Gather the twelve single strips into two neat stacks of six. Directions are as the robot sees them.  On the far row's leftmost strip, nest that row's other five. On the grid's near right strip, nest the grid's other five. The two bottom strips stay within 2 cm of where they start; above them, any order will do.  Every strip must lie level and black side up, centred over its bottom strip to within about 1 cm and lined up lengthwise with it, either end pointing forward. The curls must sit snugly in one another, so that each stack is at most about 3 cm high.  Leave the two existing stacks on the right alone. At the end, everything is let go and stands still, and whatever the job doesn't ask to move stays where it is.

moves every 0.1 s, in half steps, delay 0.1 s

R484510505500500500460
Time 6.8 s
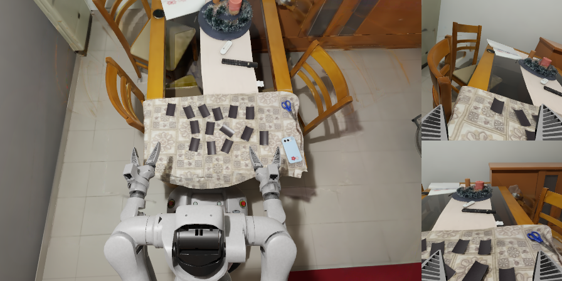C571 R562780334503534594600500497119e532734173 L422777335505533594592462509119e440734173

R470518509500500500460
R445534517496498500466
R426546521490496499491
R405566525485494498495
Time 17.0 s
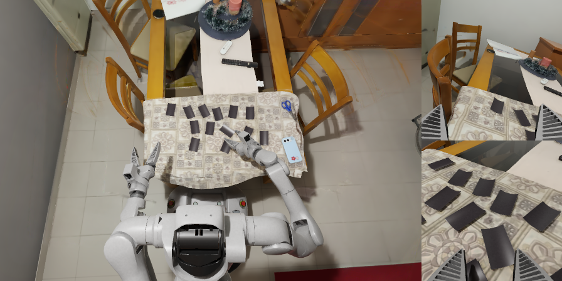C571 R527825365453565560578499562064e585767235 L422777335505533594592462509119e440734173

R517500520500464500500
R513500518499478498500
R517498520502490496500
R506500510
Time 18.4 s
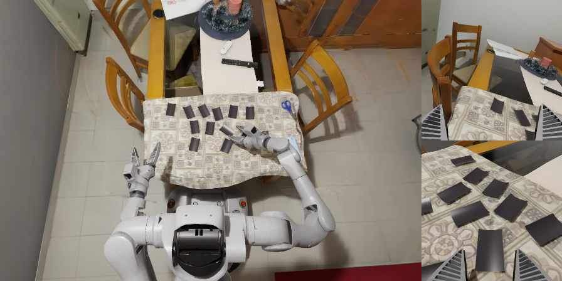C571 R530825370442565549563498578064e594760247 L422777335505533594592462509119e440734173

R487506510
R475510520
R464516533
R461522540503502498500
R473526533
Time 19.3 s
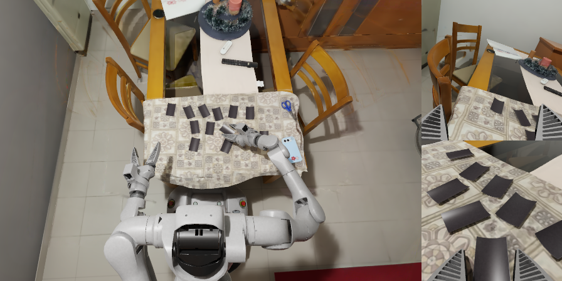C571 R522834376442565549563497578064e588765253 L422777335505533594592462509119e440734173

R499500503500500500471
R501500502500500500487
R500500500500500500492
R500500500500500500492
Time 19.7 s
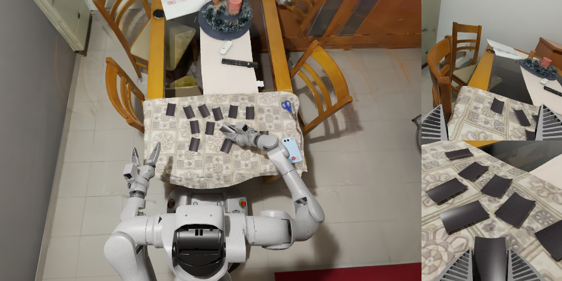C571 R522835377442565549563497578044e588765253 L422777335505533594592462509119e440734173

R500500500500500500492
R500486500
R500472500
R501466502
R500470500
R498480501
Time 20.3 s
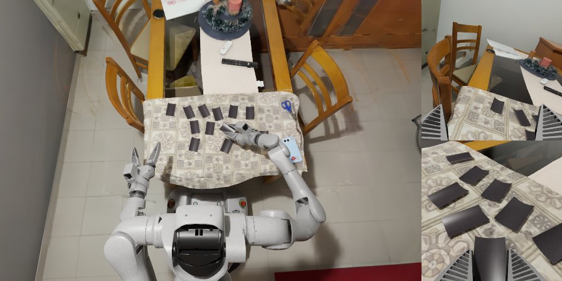C571 R522831376443566549563497578044e588764253 L422777335505533594592462509119e440734173

R498490501
R500494500
R500496500
R500496500
R498496501
hold
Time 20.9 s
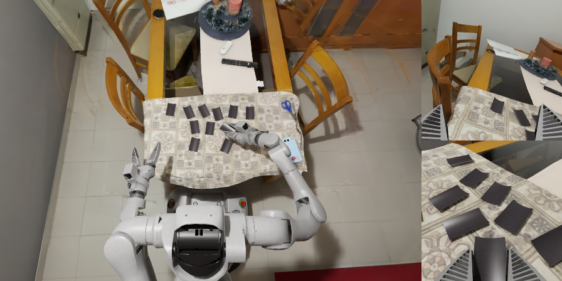C571 R522829377443565549563497578044e589764254 L422777335505533594592462509119e440734173

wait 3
R501496497500508500490
R501496495500514500490
R496502481500522500490
R497502476500530500490
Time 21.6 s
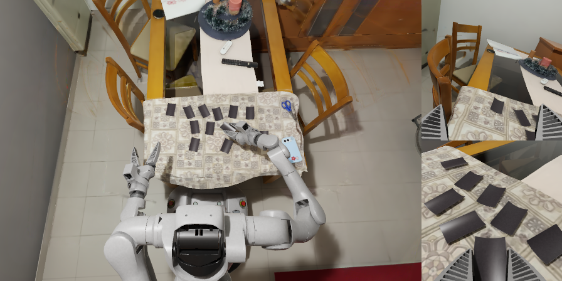C571 R523827377446565554568496573044e587766251 L422777335505533594592462509119e440734173

R494504466498538501490
R493506462498544501490
R490506460498544504490
R492506463498544504490
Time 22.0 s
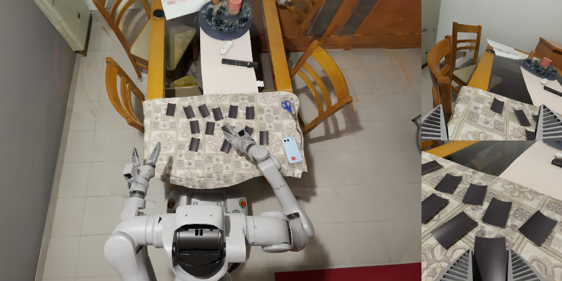C571 R523826372464565567586495551044e575772239 L422777335505533594592462509119e440734173

R496504467498546501490
R490504464498546501490
R491504466499546503490
R494504466501546502490
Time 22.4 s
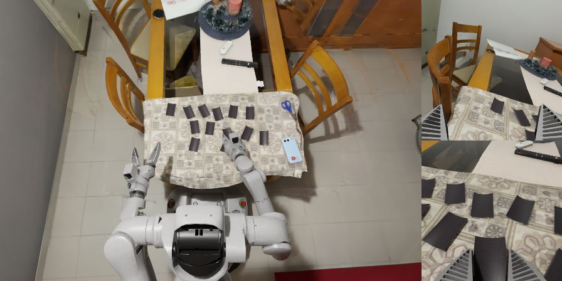C571 R524827366487565575598495521044e552776226 L422777335505533594592462509119e440734173

R495504468501546502490
R495504468499546503490
R496508467499546503490
R496508470501546502490
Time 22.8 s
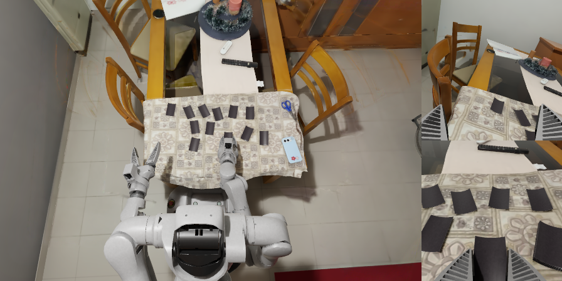C571 R524827359512564576599495489044e530771217 L422777335505533594592462509119e440734173

R496510470500546500490
R496508481498528501490e454478497 Le500500500
R493504492499508503490e498500504 Le500500500
Re521512504 Le500500500
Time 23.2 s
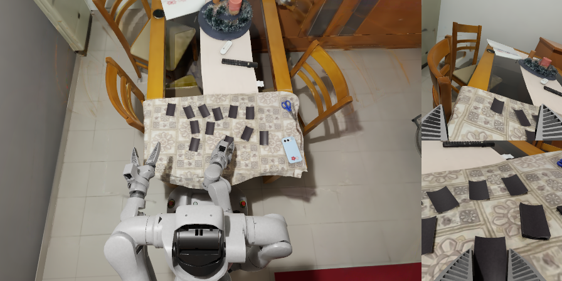C571 R524829354529565571594495466044e516765215 L422777335505533594592462509119e440734173

R502500492502518499490
R500502488502518499490
R492508486500508500490
R500510488
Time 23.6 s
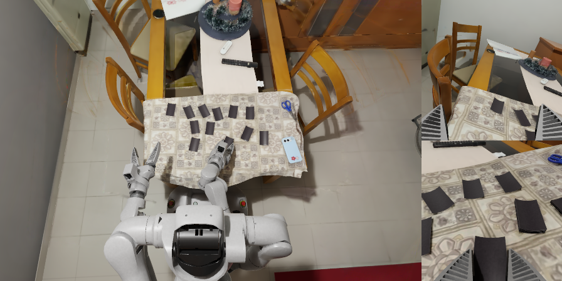C571 R523829352534564569591496459044e516765215 L422777335505533594592462509119e440734173

R498510492
R500506496
R501504497
R501502497502500499514
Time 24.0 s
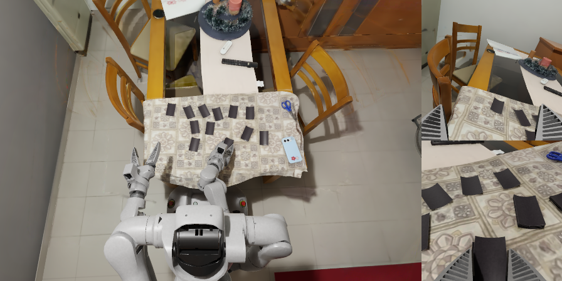C571 R523831351535564568591496458044e516765215 L422777335505533594592462509119e440734173

R499502498502500499514
R499502498499500498511
hold
hold
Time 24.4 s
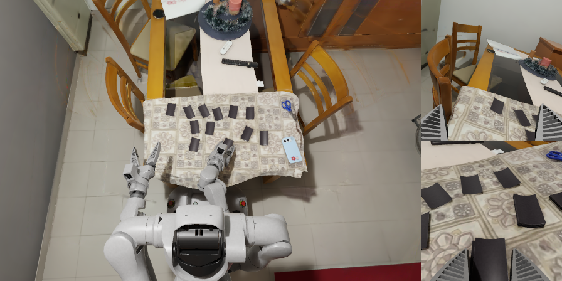C571 R523832351535564568591496458055e516765214 L422777335505533594592462509119e440734173

hold
hold
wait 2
R491486505501498502510
R482472513501496502510
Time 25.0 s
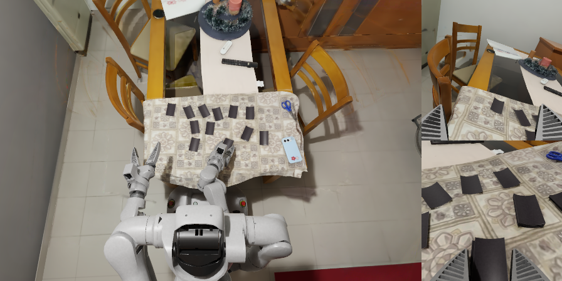C571 R523831351535564568591495458058e516765215 L422777335505533594592462509119e440734173

R455472534501486502506
R431478551501476502500
R415488561502472503500
R412496563502472503500e490510548
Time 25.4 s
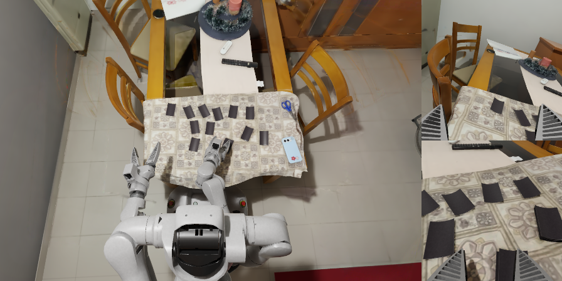C571 R513827358527564572595496469065e515766220 L422777335505533594592462509119e440734173

R424502553501476502500e491506543
R440504544501480502500
R464508529501488502500
R477512516
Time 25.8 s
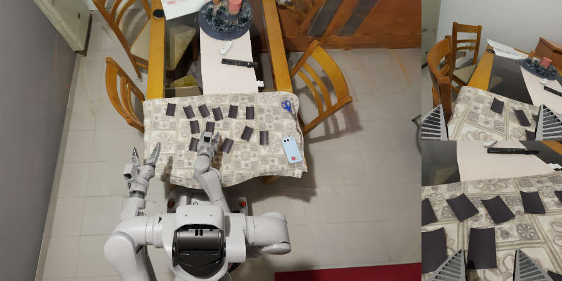C571 R500827368514564576599497483065e514768227 L422777335505533594592462509119e440734173

R488510507
R493504504
hold
hold
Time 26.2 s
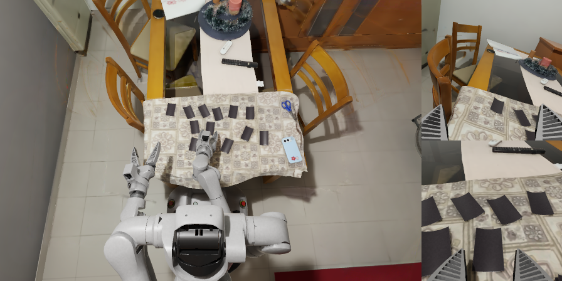C571 R498829370514564576599497485065e514769229 L422777335505533594592462509119e440734173

hold
hold
hold
hold
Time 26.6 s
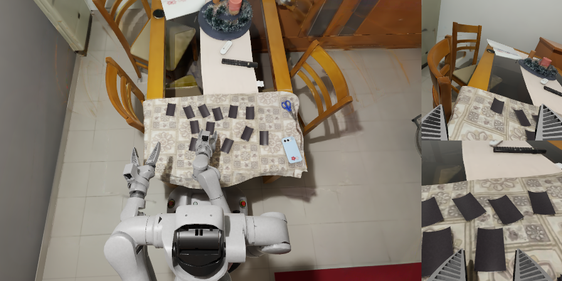C571 R498829370513564576599498485065e514769230 L422777335505533594592462509119e440734173

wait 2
R505506523
R507512547
R506520552
R504526545
R501522525
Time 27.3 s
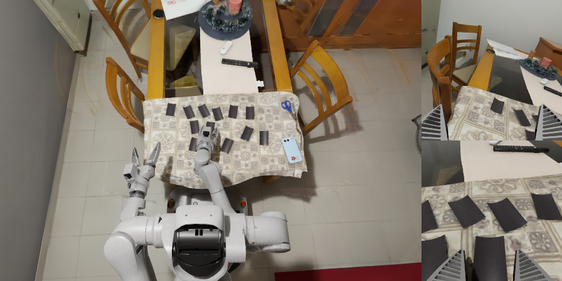C571 R499832377513564576599498485065e514770236 L422777335505533594592462509119e440734173

R502516511e515508517
R501508502499500498471e515508510
R504502502501500497471
R497500499499498498487
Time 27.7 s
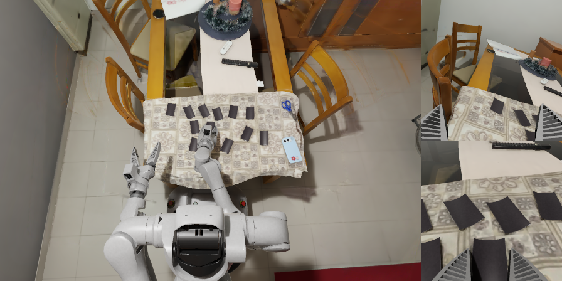C571 R499835380513564576599498484047e516771239 L422777335505533594592462509119e440734173

R496500498499498498491
R496500498500498500491
R496500498500500500491
R499486498
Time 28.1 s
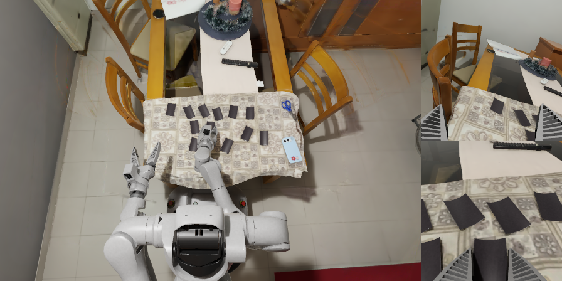C571 R499835380513564576599498485045e516771239 L422777335505533594592462509119e440734173

R499472498
R499468498
R497472499
R497484499
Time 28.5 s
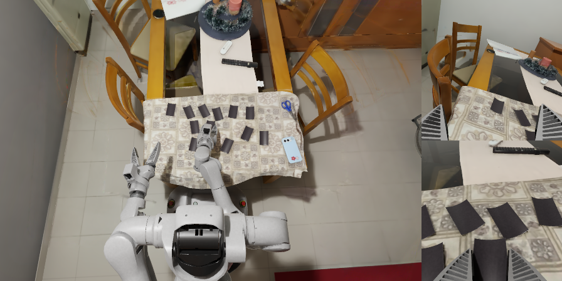C571 R499831380513564576599498485045e515770239 L422777335505533594592462509119e440734173

R497494499
hold
hold
R510492489500504500490
R521486478500508500490
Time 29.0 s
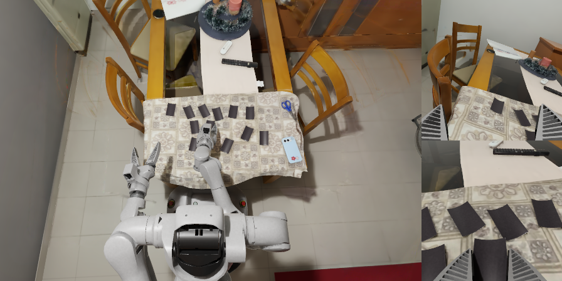C571 R499829379514564576599498484045e515770238 L422777335505533594592462509119e440734173

R539490453500514500490
R555494436500520500490
R569500421500526500490
R577502411500528500490
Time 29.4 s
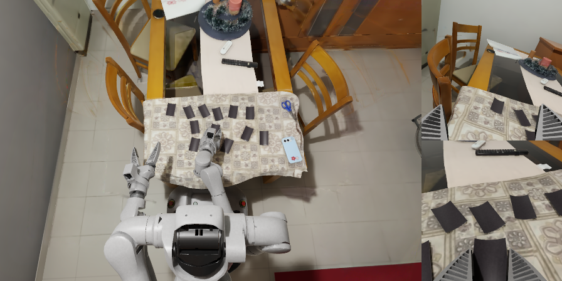C571 R507826370521564574596498473045e514769230 L422777335505533594592462509119e440734173

R570510418500526500490
R541510452500514500490e495484456 Le500500500
R536510459500512500490e496484463
R526506473500508500490e506496480 Le500500500
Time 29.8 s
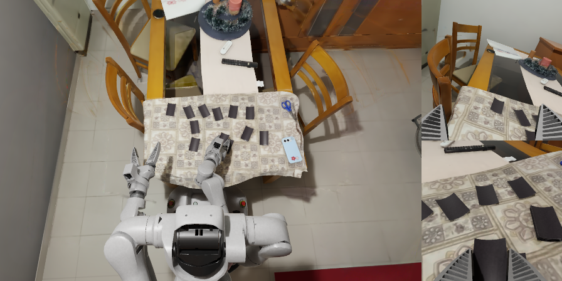C571 R518827357531564571592499460045e514766219 L422777335505533594592462509119e440734173

R528512473499506498490
R515510486e520508490 Le500500500
R518514480
R515512486
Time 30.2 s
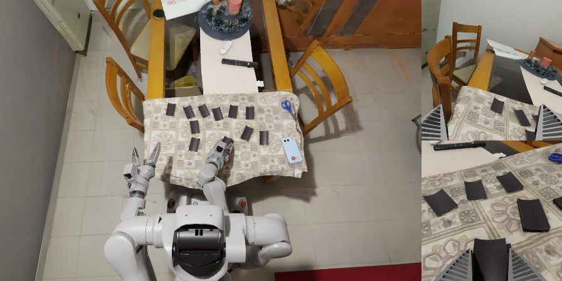C571 R522829353534564569590499457045e515765216 L422777335505533594592462509119e440734173

R511514491
R505510497500502500514e494494494
R505510497500502500513e492494495
R506506499500502500510
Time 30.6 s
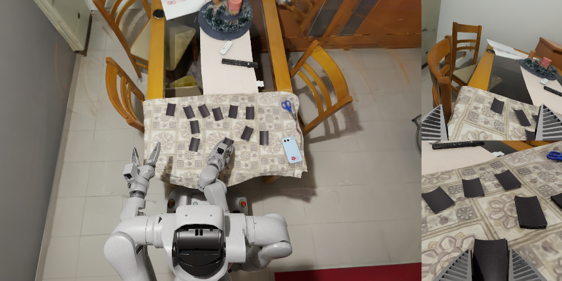C571 R522830352534564569590499457051e517765214 L422777335505533594592462509119e440734173

R511504498
R509502499
R509502499
R506502499
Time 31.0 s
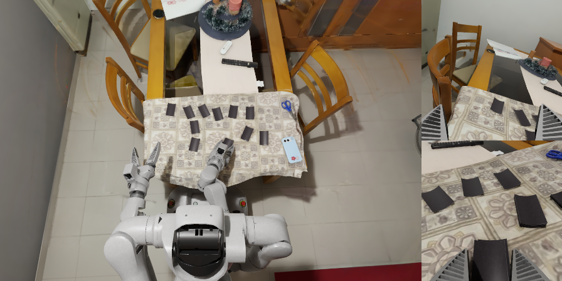C571 R522831352534564569590499457056e516765214 L422777335505533594592462509119e440734173

R504502500
hold
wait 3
R500500500500500500510e511506503 Le500500500
R493486500500500500510
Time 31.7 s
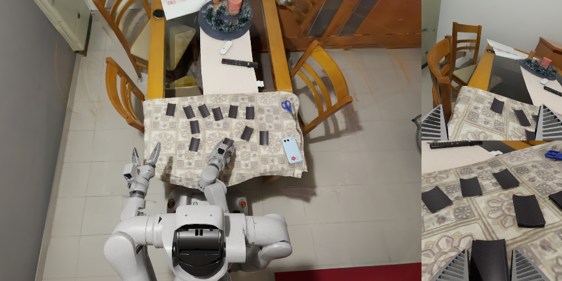C571 R523831351534564569590499457056e516765214 L422777335505533594592462509119e440734173

R481474500500498500505
R481480500e502502503 Le500500500
R460482496501494502500
R430480493499490503500
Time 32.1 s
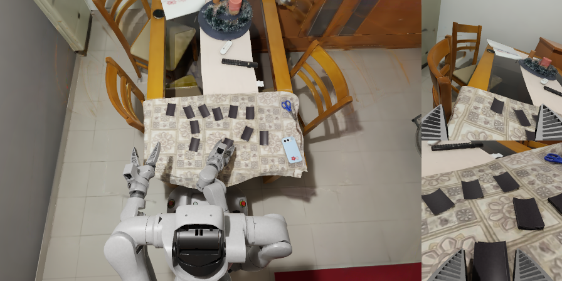C571 R521828351534564569590498457064e517765214 L422777335505533594592462509119e440734173

R402486489500486504500
R438494493499490503500e503502501 Le500500500
R432498492499490503500
R404496488499486503500
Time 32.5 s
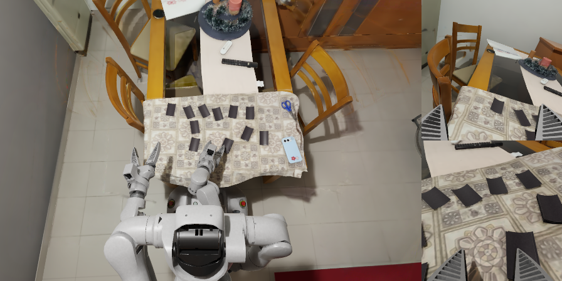C571 R506826350527564572593500464064e516765213 L422777335505533594592462509119e440734173

R380498484500482504500
R398498490500484504500
R410500491499486503500
R426502494501490502500
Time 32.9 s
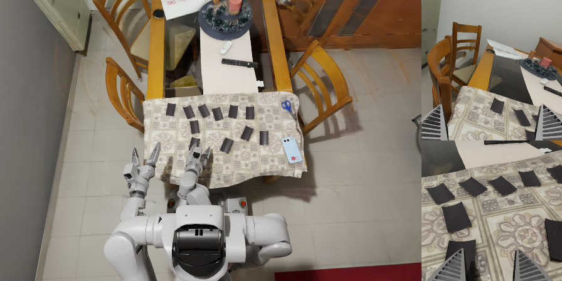C571 R486826347518565574597503475064e514764214 L422777335505533594592462509119e440734173

R440506494501492502500
R463508497
R476508498
R486504499
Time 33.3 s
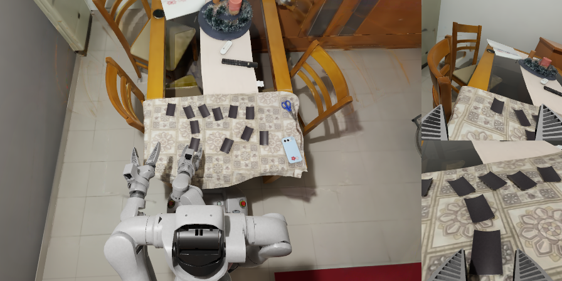C571 R477828346514565574598503479064e512763215 L422777335505533594592462509119e440734173

R493498500
R496496500
R496496500
R496496500
R496496500
R496496500
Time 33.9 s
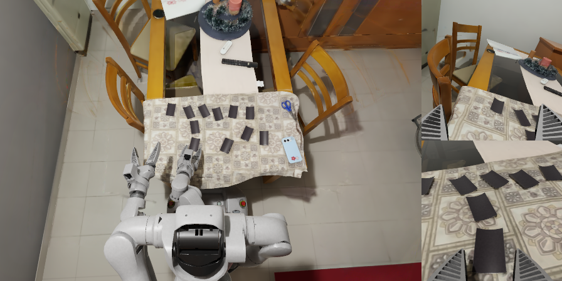C571 R476829346514565574598503479064e512763215 L422777335505533594592462509119e440734173

hold
hold
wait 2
R504506521
R509512541
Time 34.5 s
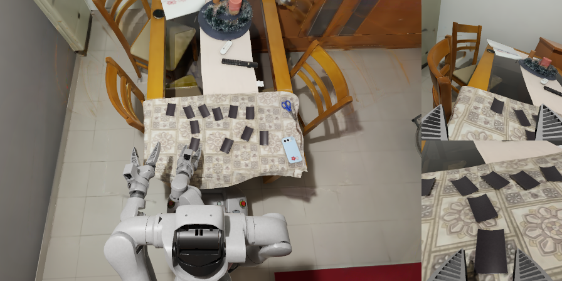C571 R475828347514565575598504479064e512763216 L422777335505533594592462509119e440734173

R511526545e474494527
R507534538e474490523
R503532517
R501522506
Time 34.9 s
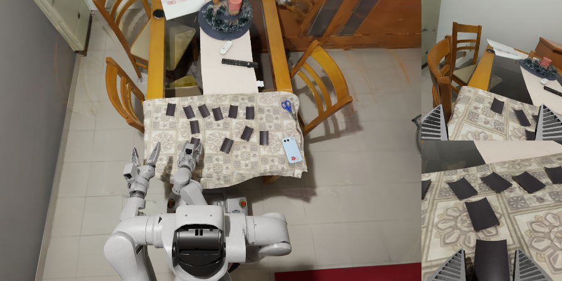C571 R476833354513565575598504480064e509763220 L422777335505533594592462509119e440734173

R502510503500502500471
R505506504500502500471
R507502503500502500487
R507502500499500498490
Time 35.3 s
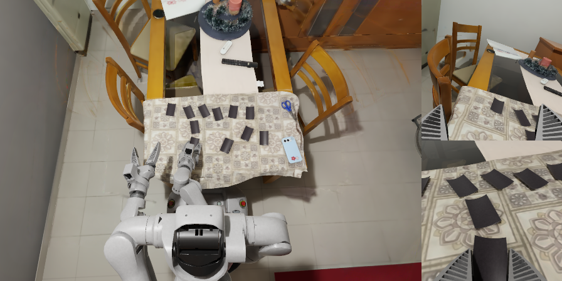C571 R476834355513565575598504479046e508763221 L422777335505533594592462509119e440734173

R505502501499500498490
R505504501499500498490
R505488501
R502474499
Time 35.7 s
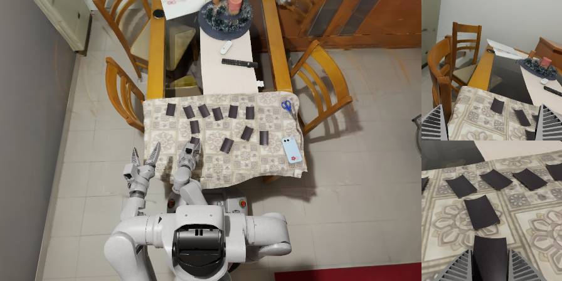C571 R477834355514565574598503479046e508763221 L422777335505533594592462509119e440734173

R500468500
R496472498
R498484497e489488490
R497494495e489490490
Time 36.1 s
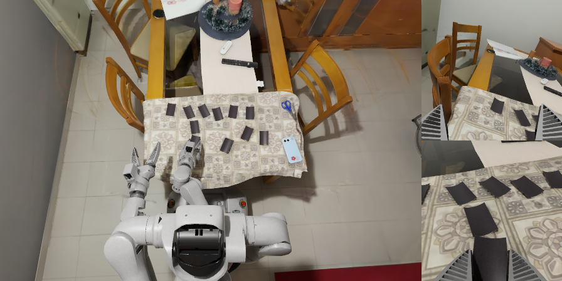C571 R478829356514565575598503479046e507762221 L422777335505533594592462509119e440734173

R494502494
R498502497
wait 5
R513492499500502500490
R529486498501506497490
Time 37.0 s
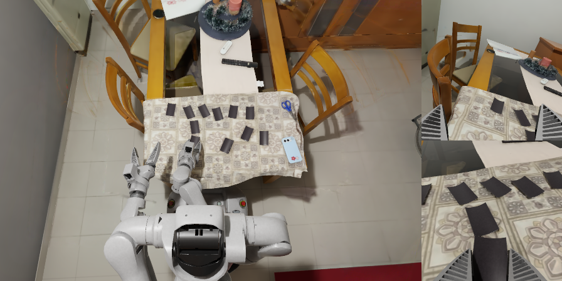C571 R477828355514565574598503479046e506761220 L422777335505533594592462509119e440734173

R558486495500508496490
R544494495500506496490e506502491 Le500500500
R552494494499508494490e508502493
R536496494498506497490e512508500 Le500500500
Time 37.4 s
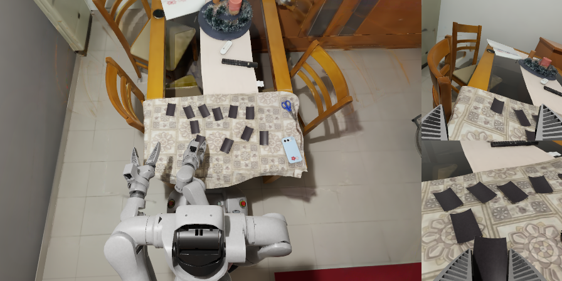C571 R485826354519565574597501475046e507761218 L422777335505533594592462509119e440734173

R565498496499508494490
R594500492499512491490
R569502493500508496490e519510493 Le500500500
R565504491500508496490
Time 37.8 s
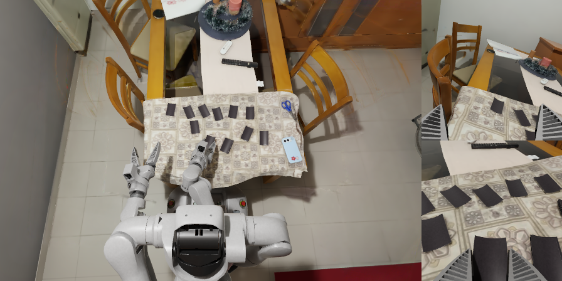C571 R499825353526564572595497469046e510763217 L422777335505533594592462509119e440734173

R588504491498512492490
R594506490498512492490
R579508492499510494490
R557516494498506497490
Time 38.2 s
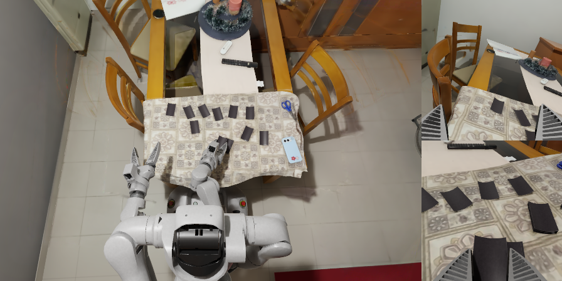C571 R514825352533564569592493462046e512764216 L422777335505533594592462509119e440734173

R539520495
R519518496
R507514496
R499510498501498502514
